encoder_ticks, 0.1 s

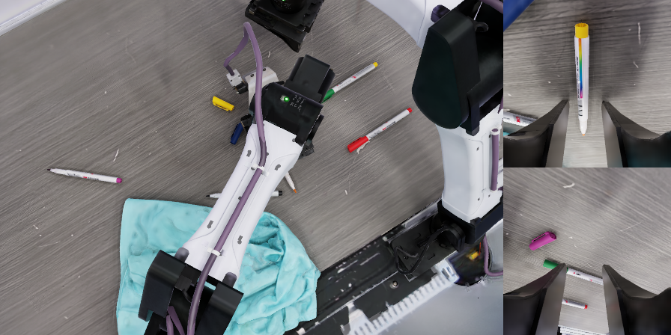R joints 7 127 110 -69 -2 -24, 414 -260 83, 7 4 -100, 52 -86 0, 38. L joints -59 149 136 -71 -8 -53, 257 -128 21, 17 -2 -99, -10 -100 0, 34. Camera 146 0 759, 16 -10 -98, -53 -85 0
2126,3489,3304,1257,2031,1779,38,1376,3746,3599,1240,1956,1448,34

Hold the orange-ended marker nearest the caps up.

2126,3489,3304,1257,2031,1779,38,1377,3757,3599,1239,1960,1454,35
